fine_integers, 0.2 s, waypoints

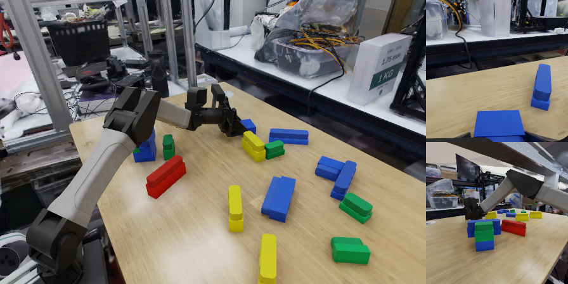R 596 312 19, 96 -22 -17, -22 -97 1, 72. Camera 161 -406 514, 34 76 -55, 90 -43 -5
59631,31157,1889,22763,-2494,19234,7239

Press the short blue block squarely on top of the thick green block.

60071,31002,1601,22929,-2264,19214,7195
